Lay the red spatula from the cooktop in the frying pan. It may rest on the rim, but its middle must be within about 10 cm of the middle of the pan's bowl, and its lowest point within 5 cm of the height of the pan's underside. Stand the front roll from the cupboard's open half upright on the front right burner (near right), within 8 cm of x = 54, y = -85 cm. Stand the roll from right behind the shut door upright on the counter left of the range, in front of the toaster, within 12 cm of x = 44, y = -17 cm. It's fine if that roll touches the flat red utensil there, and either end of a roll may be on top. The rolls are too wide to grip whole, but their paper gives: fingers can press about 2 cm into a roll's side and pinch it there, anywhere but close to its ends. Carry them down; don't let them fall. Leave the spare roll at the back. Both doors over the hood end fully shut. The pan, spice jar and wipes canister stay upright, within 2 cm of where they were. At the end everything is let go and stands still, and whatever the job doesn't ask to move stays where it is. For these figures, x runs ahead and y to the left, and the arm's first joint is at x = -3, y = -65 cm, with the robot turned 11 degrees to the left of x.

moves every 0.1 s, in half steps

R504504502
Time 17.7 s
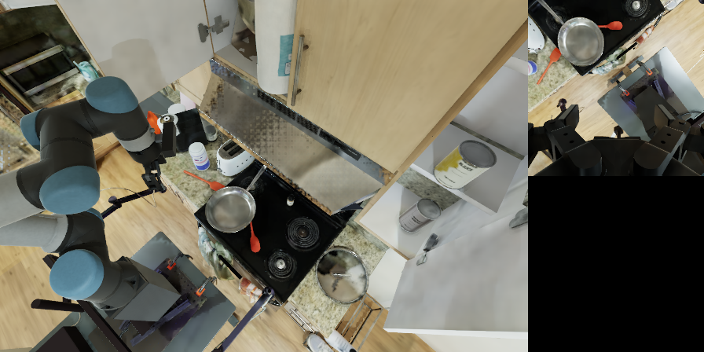C558 R426653340498600499517500402085

R516518506500496500500
R536538513500492500500
R557566522500484500500
R577598528500478500500
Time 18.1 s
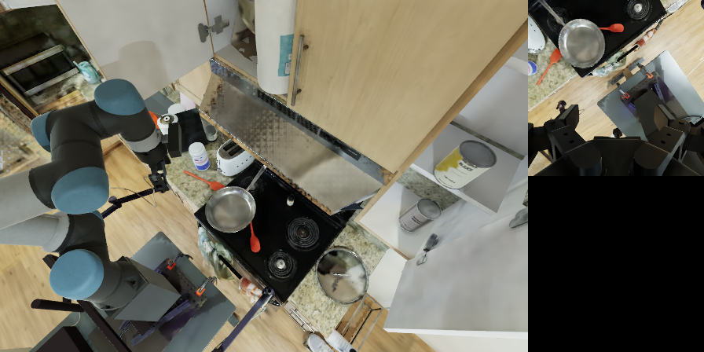C558 R430656342499600500520500402085

R593628533500472500500
R603658533500468500500
R607684531500462500500
R603706525500458500500
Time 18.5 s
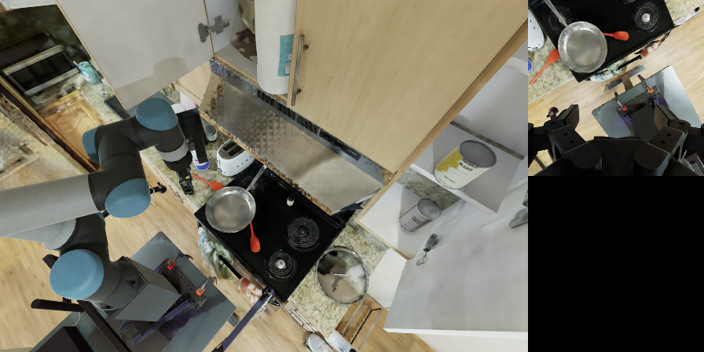C558 R442673346499600500533500406085

R594724517500456500500
R580736509500454500500
R562742498500452500500
R542742489500450500500
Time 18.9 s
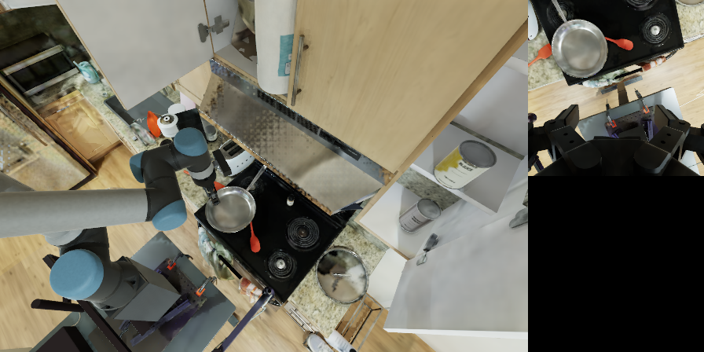C558 R453696349500600500548500412085

R523736479500450500500
R503726472500452500500
R485708466500454500500
R471688463500456502500
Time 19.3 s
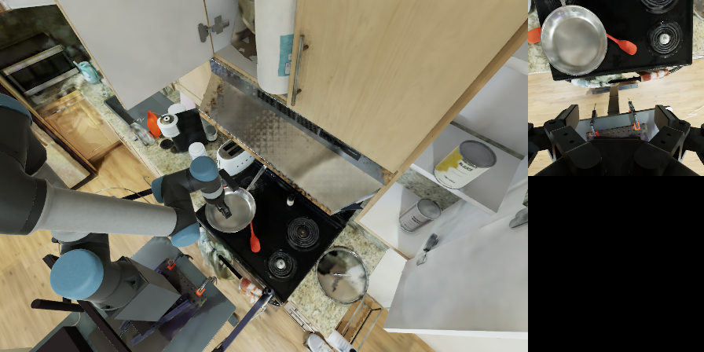C558 R456727346500600500567500425085

R463666461500460502500
R457642463500464502500
R457616467500470500500
R461590471500476500500
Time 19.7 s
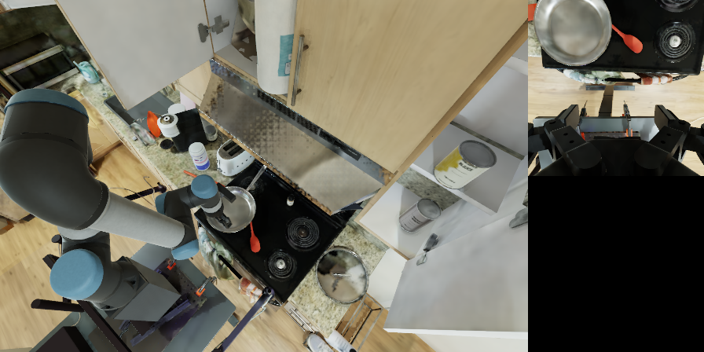C558 R452744342500600500577500436085

R467564477498482500500
R476540485498488502500
R484524490498494502500
R488514494
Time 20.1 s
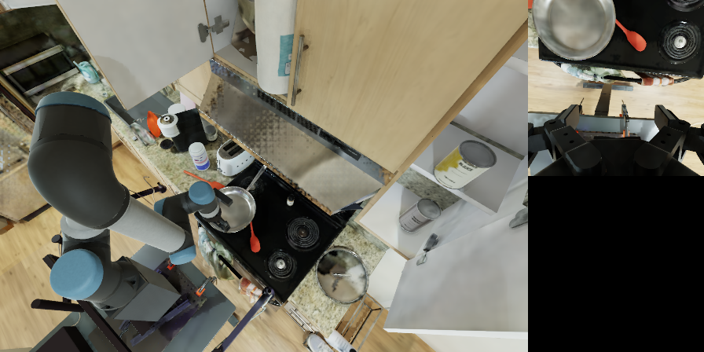C558 R449750340501600500581500441085

R492508494
R492506496
R494504496
R494502496
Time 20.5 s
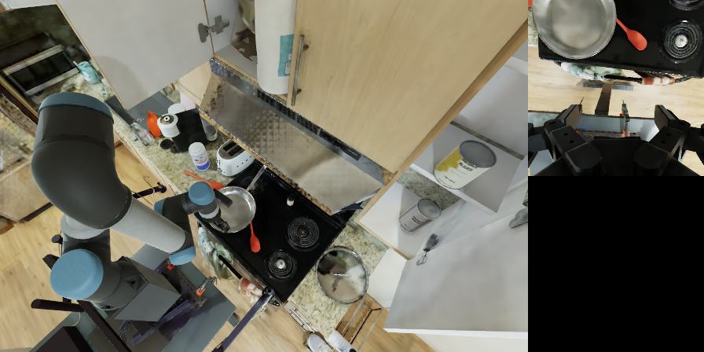C558 R449751340500600500581500441085

R496502498
hold
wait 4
R506504504500498500500
R524516513500492500500
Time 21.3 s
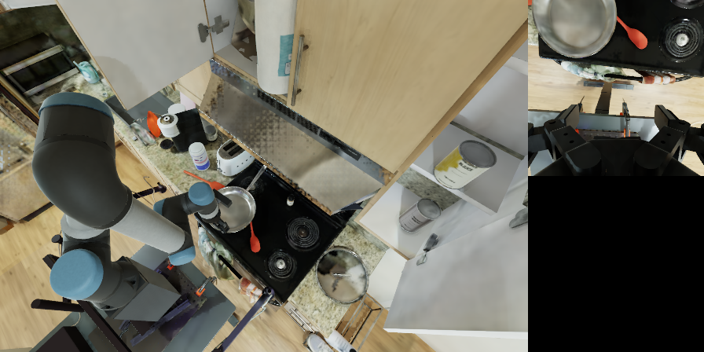C558 R448751340500600500581500441085

R547534525500486500500
R577560542500476500500
R602592559502468500500
R624624574502460498500
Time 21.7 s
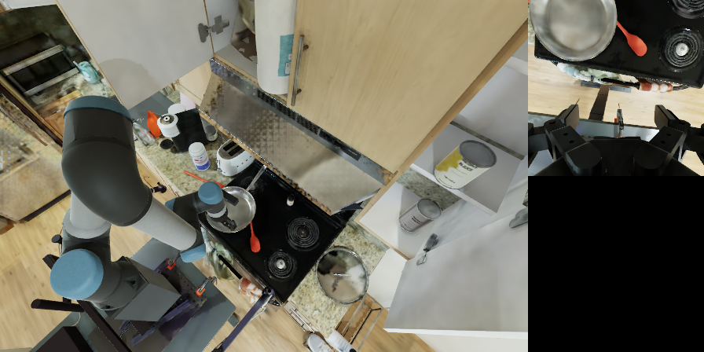C558 R456758344499600500586500448085

R635660586502452498500
R639694596500446498500
R606658577500456500500
R598682579500454500500
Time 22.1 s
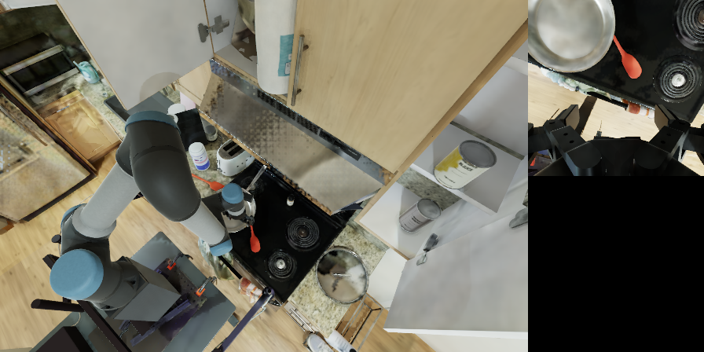C558 R470775353500600500593500464085

R588704579500450500500
R580736581500446500500
R560694564500456498500
R546708559500454498500
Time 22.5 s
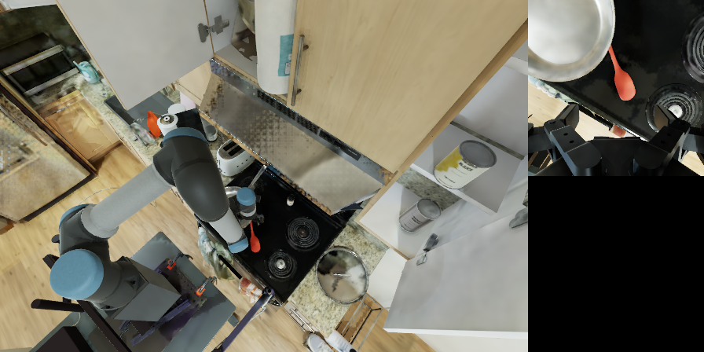C558 R481799362499600500599501483085

R530716553502454498500
R518730551502452500500
R505730544502454500500
R493714538500458500500
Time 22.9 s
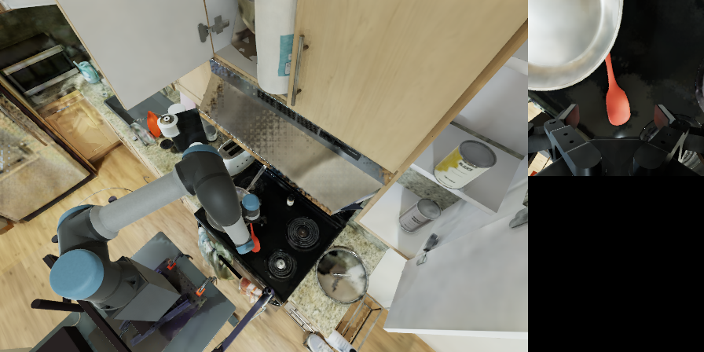C558 R484828368500600500600500504085

R487680528500464500500
R485634520500472500500
R490588512500482500500
R494550508500490500500
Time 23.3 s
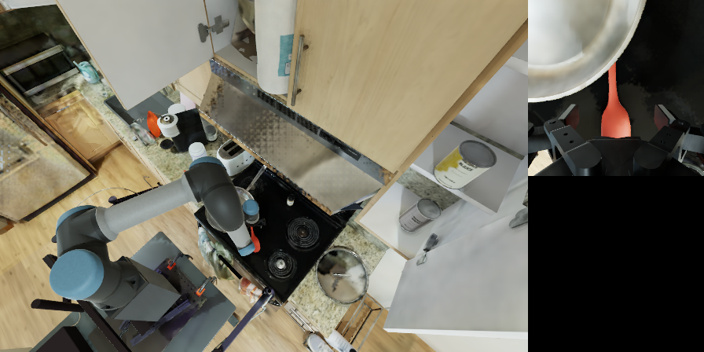C558 R483846371499600500599501516085

R496526506
R498512504
R500506504
R500502504
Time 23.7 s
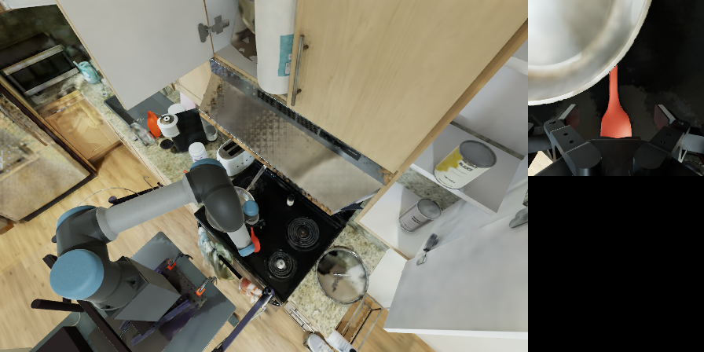C558 R482848371499600500598501518085

hold
hold
hold
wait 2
R498510500500500500460
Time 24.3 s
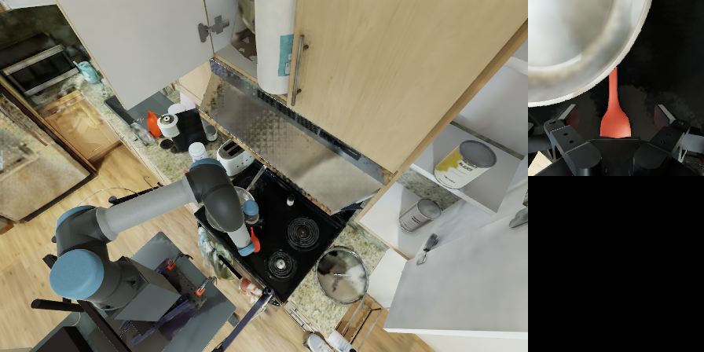C558 R482848371500600500598500518085

R496520502500500500460
R496528504500500500460
R494532506
R494534506500500500465
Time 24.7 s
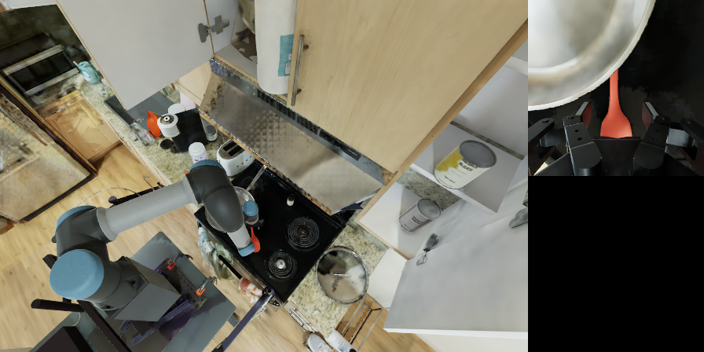C558 R482850372500600500598501518059

R494532506500500500480
R496528506500500500493
R496526504500500500493
R498522502
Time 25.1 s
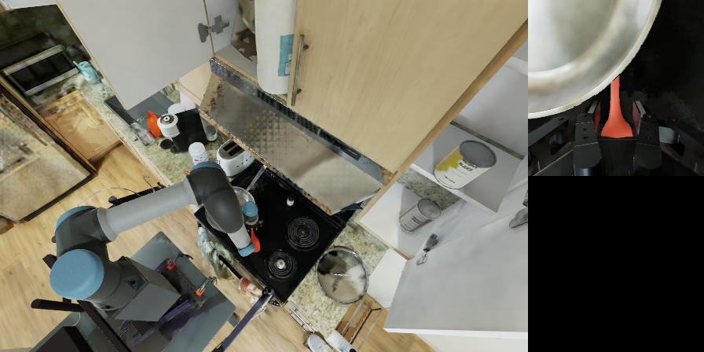C558 R481854372500600500598500519038

R498522502
R498520500
R500518500
R500518500
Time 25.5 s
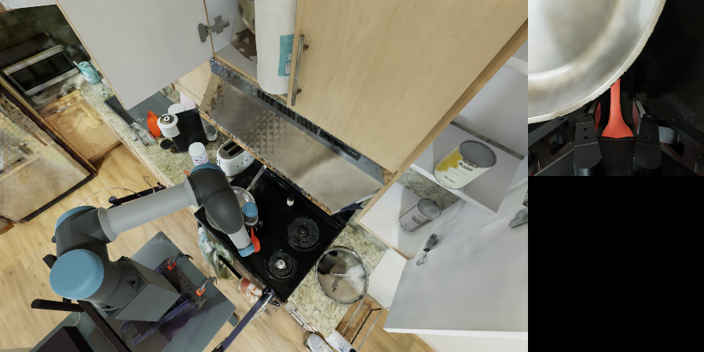C558 R481857373500600500598500519038

R500516500
R500514500
R498512500
R498512500
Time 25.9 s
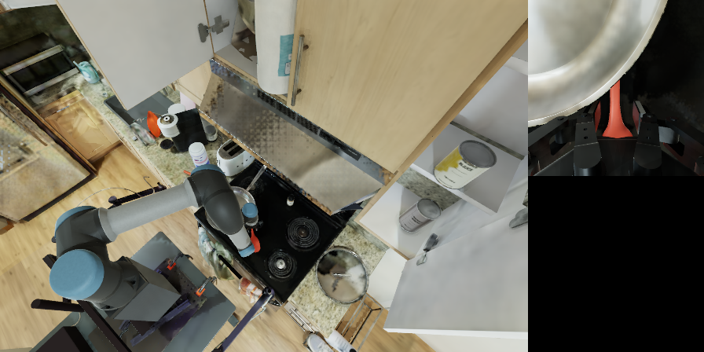C558 R481858373500600500598500519038

R498510500
R500510500
R500510500
R500510500
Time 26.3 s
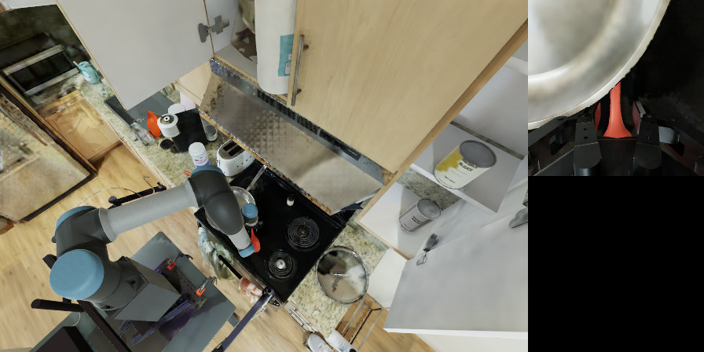C558 R481859373500600500598500519038

R500508500
R500508500
R498508500
R498510500
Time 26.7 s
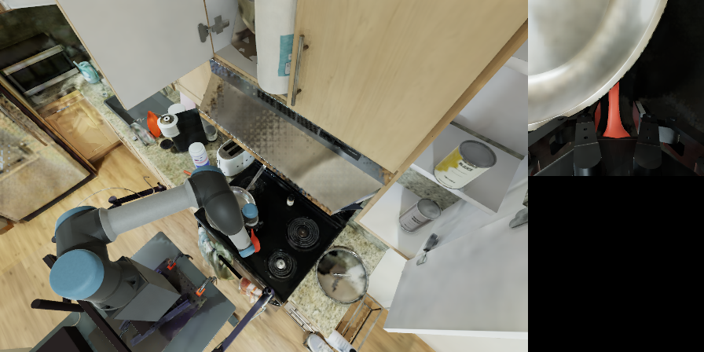C558 R482860373500600500598500519038

R496512498
R494512498
R494510498
R494508498
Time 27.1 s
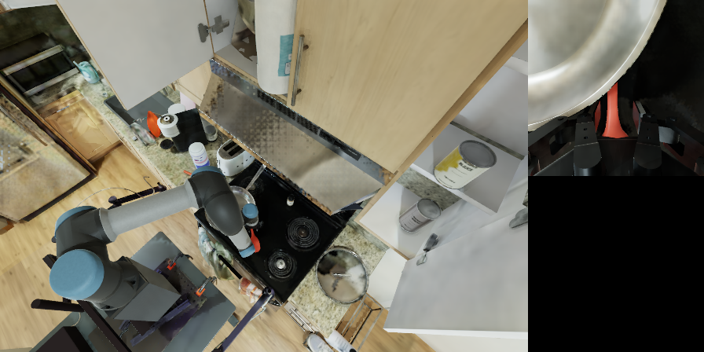C558 R482861373500600500598500519038

R492508498
R492506498
R492506498
R492506498
R492506498
R492506498
R492506498
R492506498
R492506498
R492506498
R492506498
